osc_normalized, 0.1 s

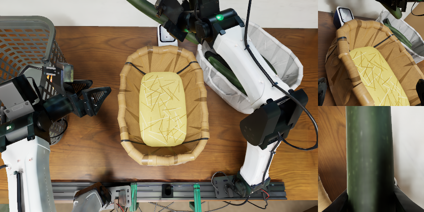R 543 -23 278, 64 45 -62, 75 -54 38, 36. L 311 204 293, 58 -73 -36, -54 -67 51, 93. Camera 67 56 789, 33 -4 -94, -9 -100 2

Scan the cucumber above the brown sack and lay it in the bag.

[0.107, -0.030, -0.032, -0.097, -0.120, 0.061, 1.00, -0.034, 0.049, 0.004, 0.085, -0.065, -0.070, -0.96]
